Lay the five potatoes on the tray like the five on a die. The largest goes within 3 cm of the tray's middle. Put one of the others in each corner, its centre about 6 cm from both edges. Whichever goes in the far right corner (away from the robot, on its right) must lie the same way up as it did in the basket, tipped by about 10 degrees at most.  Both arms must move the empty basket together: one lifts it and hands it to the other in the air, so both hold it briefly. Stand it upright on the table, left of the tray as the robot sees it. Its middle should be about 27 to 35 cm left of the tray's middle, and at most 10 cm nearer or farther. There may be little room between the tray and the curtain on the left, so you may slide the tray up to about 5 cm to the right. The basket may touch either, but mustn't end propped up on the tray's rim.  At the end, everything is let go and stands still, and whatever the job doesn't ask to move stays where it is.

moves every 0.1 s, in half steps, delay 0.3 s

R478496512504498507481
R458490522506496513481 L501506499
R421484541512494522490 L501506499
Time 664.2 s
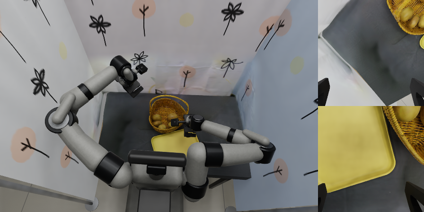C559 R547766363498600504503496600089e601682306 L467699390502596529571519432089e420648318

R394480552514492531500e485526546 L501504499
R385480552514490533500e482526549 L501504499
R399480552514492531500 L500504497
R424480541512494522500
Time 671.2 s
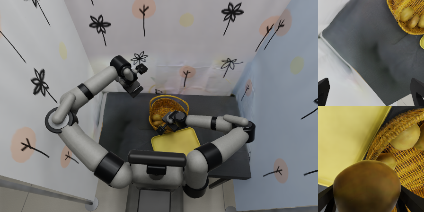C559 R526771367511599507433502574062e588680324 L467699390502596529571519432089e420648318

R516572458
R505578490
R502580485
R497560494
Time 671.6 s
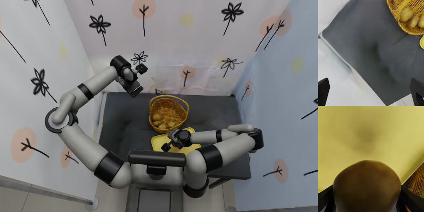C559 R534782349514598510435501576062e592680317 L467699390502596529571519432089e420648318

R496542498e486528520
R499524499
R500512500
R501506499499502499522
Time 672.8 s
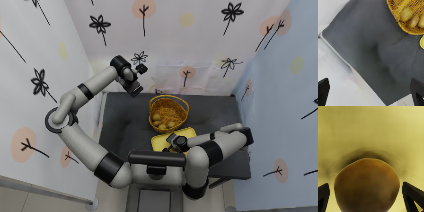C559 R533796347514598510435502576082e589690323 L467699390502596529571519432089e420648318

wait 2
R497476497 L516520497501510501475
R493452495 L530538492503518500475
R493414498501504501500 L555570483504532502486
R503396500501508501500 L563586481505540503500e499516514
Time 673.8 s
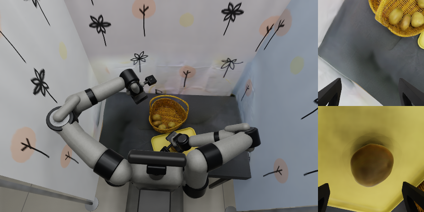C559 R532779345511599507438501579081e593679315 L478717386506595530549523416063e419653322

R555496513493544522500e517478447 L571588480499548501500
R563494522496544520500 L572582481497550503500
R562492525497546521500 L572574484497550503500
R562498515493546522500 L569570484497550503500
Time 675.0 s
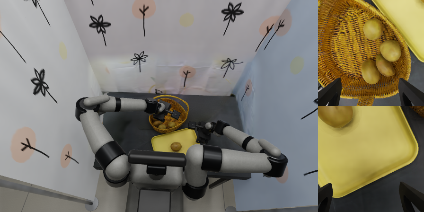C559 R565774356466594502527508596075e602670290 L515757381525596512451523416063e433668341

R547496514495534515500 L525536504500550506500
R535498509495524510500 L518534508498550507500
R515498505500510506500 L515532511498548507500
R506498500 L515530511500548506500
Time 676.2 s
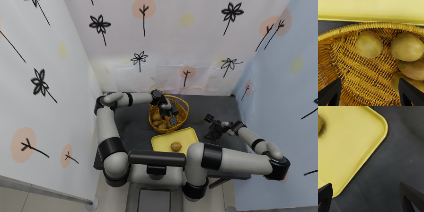C559 R578773361453588512555518581075e602670288 L522771386516598495406514469063e446677349

L504500499
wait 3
L504520496501502501500
L507540493
L515560489
L515572489501500499500
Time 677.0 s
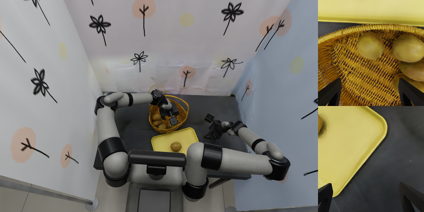C559 R578773361453588512555518581075e602670288 L523772386516598495406514470063e447679350

L513568494
L513558496
L513552502
L511552501
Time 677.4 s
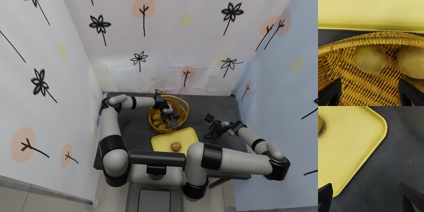C559 R578773361453588512555518581075e602670288 L525784383516599494405513471063e450686352

L508538500
L507522499
L503508503503500497495
L503504503501500499495
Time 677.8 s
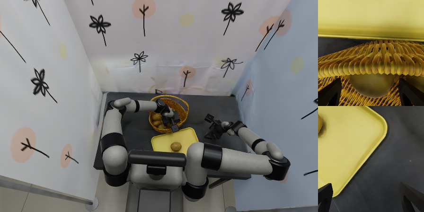C559 R578773361453588512555518581075e602670288 L526794383516599494405513471063e453692353

L500502503501500499490
L499502501501500499490
L500500500501500499490
L500502503501500499490
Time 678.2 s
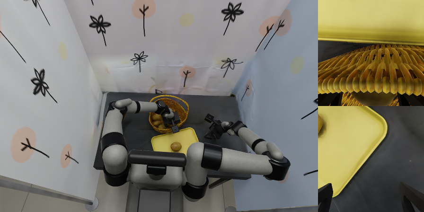C559 R578773361453588512555518581075e602670288 L527794384516599495405514471055e454693353

L499500501501500499495
L499500501501500499495
L499500501501500499495
L501500501501500499505
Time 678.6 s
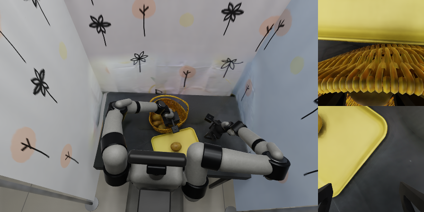C559 R578773361453588512555518581075e602670288 L527794384516599495405514471049e454693353

hold
hold
L489478502
L479458503
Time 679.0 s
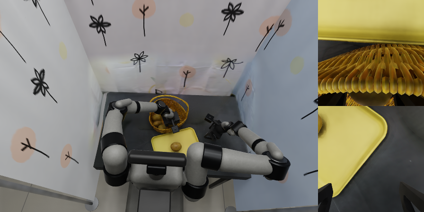C559 R578773361453588512555518581075e602670288 L527794384516599495405514471049e453693353

L466424507
L456402510
L463396504503500503500
L472400498505500503500
L521422479515504502500
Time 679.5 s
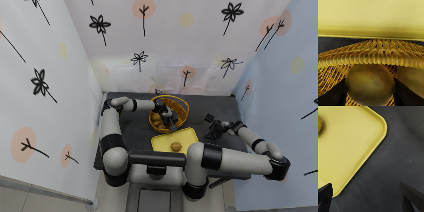C559 R578773361453588512555518581075e602670288 L523786382518598495405515472049e449686351

L557446465524506503500
L597482443517504501500
L617508433504498499500
L614536441489484497500
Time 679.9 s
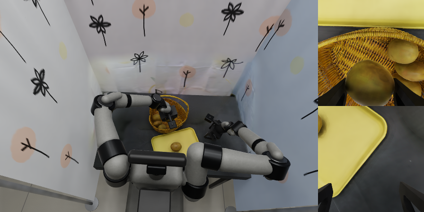C559 R578773361453588512555518581075e602670288 L522768381516599502405516473049e446673348

L605560444476474497500
L570578461480478499500
L544586468487488501500
L521582481493496501500
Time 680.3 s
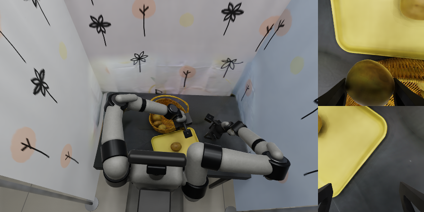C559 R578773361453588512555518581075e602670288 L546774369518598502408517465049e459678351

L510576493
L509552498
L507538493
L507522493
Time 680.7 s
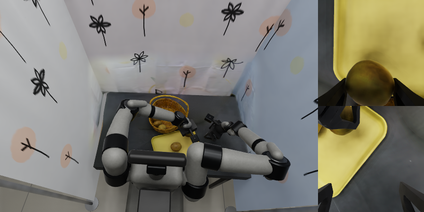C559 R578773361453588512555518581075e602670288 L551790366517599498410514458049e468691353

L504512496
L503504497500500500522
L503500500501500499522
L503500500500500500515
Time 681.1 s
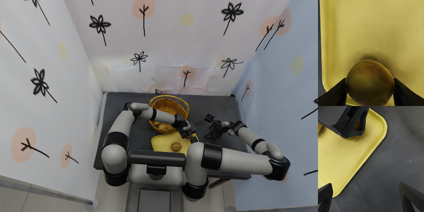C559 R578773361453588512555518581075e602670288 L551795366517599497410514458049e469696352

hold
hold
hold
hold
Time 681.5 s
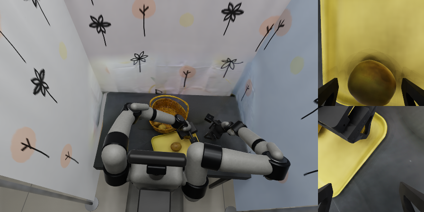C559 R578773361453588512555518581075e602670288 L552795366518598498410515459070e470696352

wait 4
L497480500
L494460500
L484424503
L473400518
L444408534496498514500
L420428542489498526500
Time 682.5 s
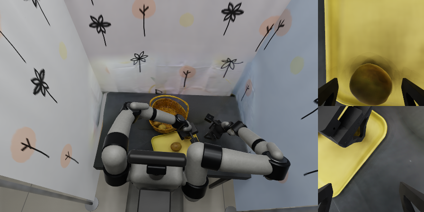C559 R578773361453588512555518581075e602670288 L552791363517598496410514460070e468692352

L397450550485498535500
L389458553487498539500
L397478550489500536500
L408490544494502532500
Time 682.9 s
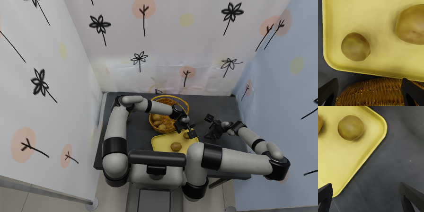C559 R578773361453588512555518581075e602670288 L538774368502599488409497460070e462679352

L436500528496502522500
L456500520498502515500
L480500510501502507500
L491500505
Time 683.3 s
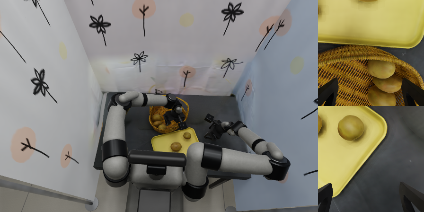C559 R578773361453588512555518581075e602670288 L521771376480596482412474461070e461675351

L497498503
L498496504
L498498504
L498498504
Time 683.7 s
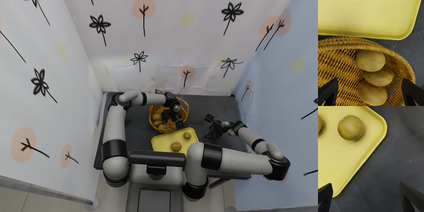C559 R578773361453588512555518581075e602670288 L518772377477595481412471461070e461675351

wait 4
L494520503500504503496
L489538502500508506500
L484558501500512506500
L489570494498514504500
L489566497497508503500
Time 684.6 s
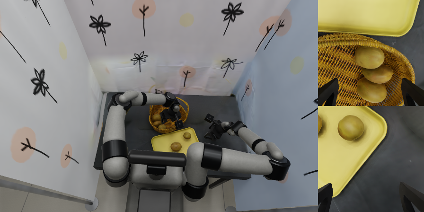C559 R578773361453588512555518581075e602670288 L515774379474595484413469462066e461676351

L487556498
L489550499
L489550499
L495536497
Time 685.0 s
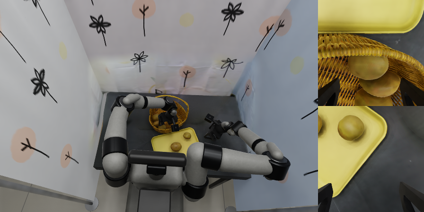C559 R578773361453588512555518581075e602670288 L512786380470594485411467468066e463683352

L500522494
L506510495499502499495
L507506496500502500495
L506504495500502500490
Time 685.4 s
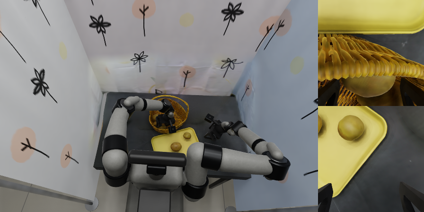C559 R578773361453588512555518581075e602670288 L509793380470594485412466468066e463687353

L504504496499502499490
L503502497499500499490
L503502497499500499490
L503502497499500499495
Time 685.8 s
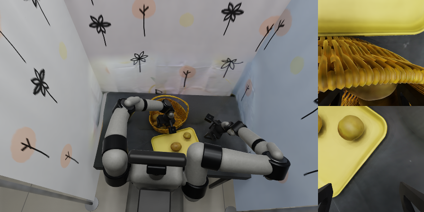C559 R578773361453588512555518581075e602670288 L509793380470594485411466468055e463687353

L503502497499500499495
L503502497499500499495
L503502497500500500505
L503502497
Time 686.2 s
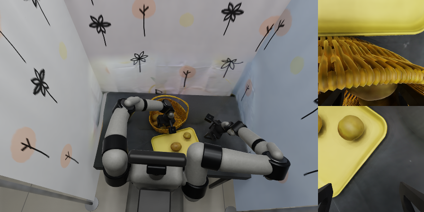C559 R578773361453588512555518581075e602670288 L509793380470594485411466469055e463687352

L503502497
L503502497
L503502497
L503502497
L503502497
L506478497
L507456496
L500420497
L496394504
L489386502500496500500
L488394495499492499500
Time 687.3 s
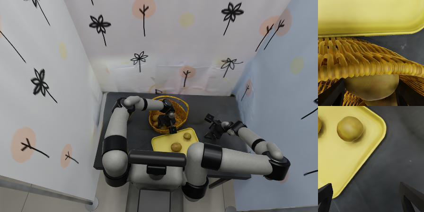C559 R578773361453588512555518581075e602670288 L511789378470594485410467470055e462684352

L491424457495484494500
L498452429493474490500
L503486398496466493500
L498510387500462500500
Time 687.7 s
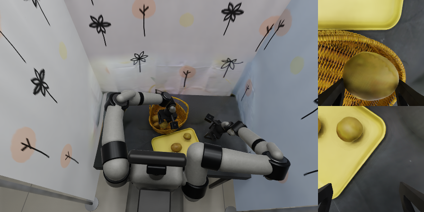C559 R578773361453588512555518581075e602670288 L511768374475595481411469466055e457670349

L503518377503462506500
L507516379504462507500
L506528390505466509500
L507542391502472511500
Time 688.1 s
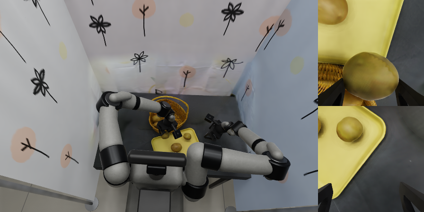C559 R578773361453588512555518581075e602670288 L512768354483595474420471447055e453665346

L504566421500482508500
L503582452500492506500
L500578479
L501566489
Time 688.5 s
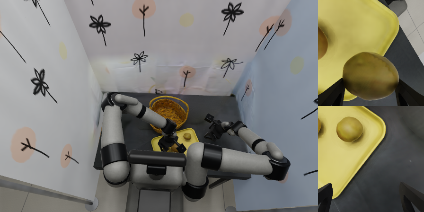C559 R578773361453588512555518581075e602670288 L514775334484595474436470429055e457670348

L502548493
L501538499
L503520500
L501512499
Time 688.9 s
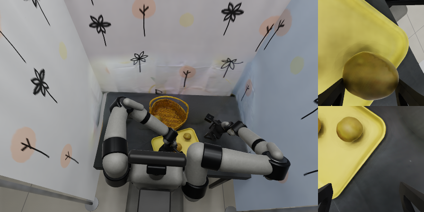C559 R578773361453588512555518581075e602670288 L513790329483595473439468427055e462683352

L501504499499502499522
L500502500500502500522
L499500501500500500515
hold
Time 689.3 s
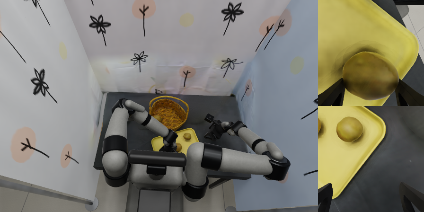C559 R578773361453588512555518581075e602670288 L514794329483595473439468428061e463687352

Le507492499
Le507492499
hold
L501498504
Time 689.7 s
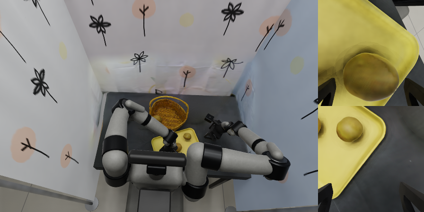C559 R578773361453588512555518581075e602670288 L514795328483595472439468428075e463687352

hold
hold
hold
hold
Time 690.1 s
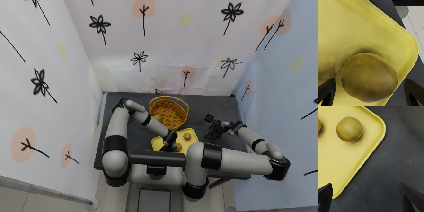C559 R578773361453588512555518581075e602670288 L513795329483595472439468428075e463686352

hold
R476500506500504494500 L503478503
R451498514499508490500 L507456507
R405490526501512486500 L505418517501498499500
R376486538501516480500 L494394529503492500500
R355486536499518484500 L469384544509480498495
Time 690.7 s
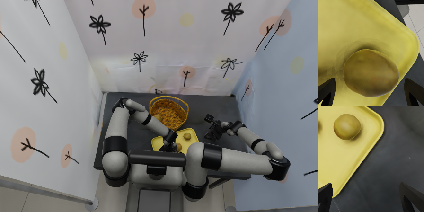C559 R575774361458590512559517579075e602671291 L515791329483595473438468428075e462681351

R354488534499520487500 L449388548513472496495
R357490545499526496500 L431394551517464495490
R356494549496528504500 L426396555519460494490
R369504564492532518500 L434392559520460495490
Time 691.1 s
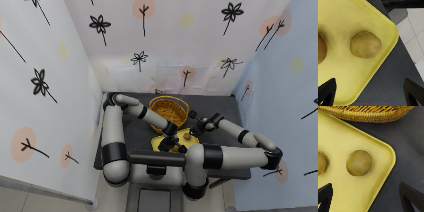C559 R551772368472595518573509568075e600677303 L512769335489596475444473422071e453666345

R381506577493534528500 L438388563520462498490
R396502588498532528500 L450386561520468501490
R404490591501528526500e434498567 L454386560517468504494e472438409
R428490567502520520500 L468386563515472508500e498444426
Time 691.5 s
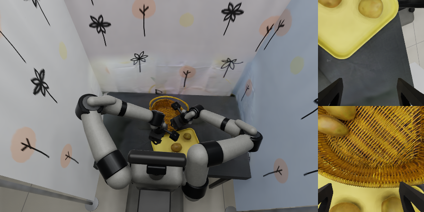C559 R526773380466592520586521547075e592687321 L500748345498599485465485407055e437650331

R454500536498512513500 L476382570516476509500
R478500514498504507500e478486514 L488382570516480512500
R491500508e480472510 L488386567515480516500
R497496500 L492396563513482515500
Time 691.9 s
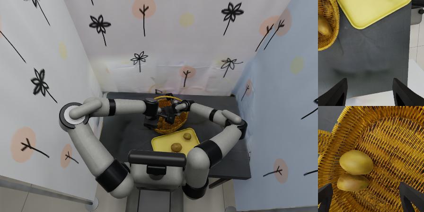C559 R513772393458587526588532535075e584687331 L494728355496600493482493402050e433640317

R494488508 L499406552512484513500
R496494504 L498436537507488510500
R494496503e478468506 L499458523505494506500
R497496503e478468506 L500484506
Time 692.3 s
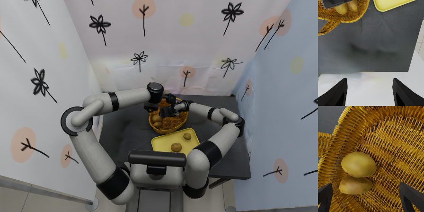C559 R512773394458587526588533533075e581685333 L492706369488599502495501400050e439634311

R500492506 L499494501
R499496501
R503506495
R504506496
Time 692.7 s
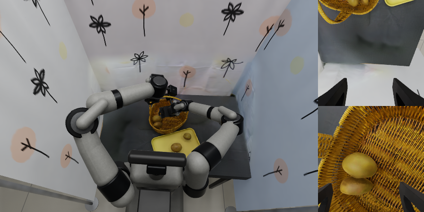C559 R511772394457586527588534533075e579682333 L492699373485599505499505400050e443632310

hold
hold
hold
hold
